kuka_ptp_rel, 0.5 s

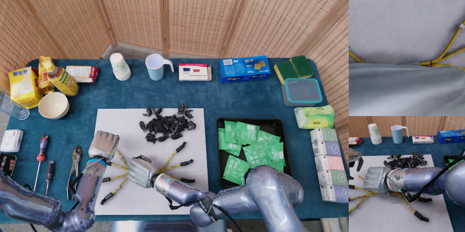R joints 77 -104 3 -86 -48 41 -71, 317 84 27, 1 1 -100, 18 98 1, 11, tips -21 94 111, -38 110 135, -48 81 99, -53 75 77, -67 75 62. L joints -67 -87 -2 -113 5 83 62, 382 212 63, -3 7 -100, 98 -19 -4, 36, tips 0 87 124, 16 119 147, 21 86 90, 34 80 75, 51 84 68. Camera 222 -29 840, 37 1 -93, 1 -100 0

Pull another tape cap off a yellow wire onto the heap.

R: GRIP(8.9)
L: PTP_REL {A1 8.41, A2 -6.67, A3 3.65, A4 0.11, A5 6.56, A6 9.48, A7 -5.57}
L: GRIP(33.8)
